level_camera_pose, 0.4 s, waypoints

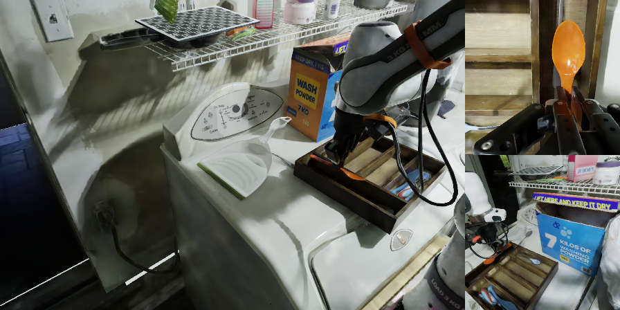R 272 480 624, -1 100 1, -76 0 -65, 12. Camera 557, 0 58 81, 100 0 0
R568620406499600501424500435012

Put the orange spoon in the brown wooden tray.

R568630407500600500423500436000
